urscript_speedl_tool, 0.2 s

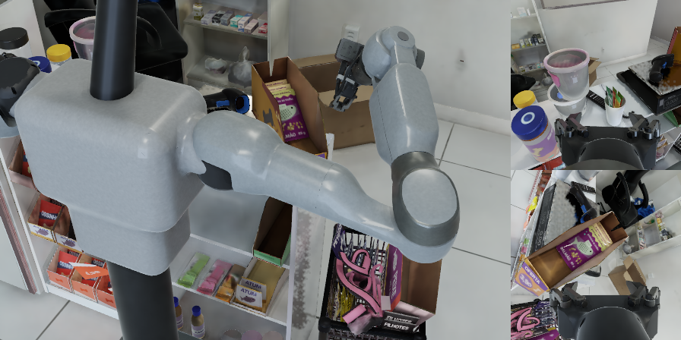R 185 795 1243, -20 69 69, 29 -63 72, 89. L -526 854 1390, 61 57 56, 66 2 -75, 89. Camera 1094, 0 64 77, 100 0 0

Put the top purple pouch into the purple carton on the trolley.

speedl(in_tool([0.071, 0.095, 0.080, 0.16, -0.03, -0.73]), a=5) # right
rq_move(0) # right
speedl(in_tool([0.000, 0.000, 0.000, 0.00, 0.00, 0.00]), a=5) # left
rq_move(0) # left
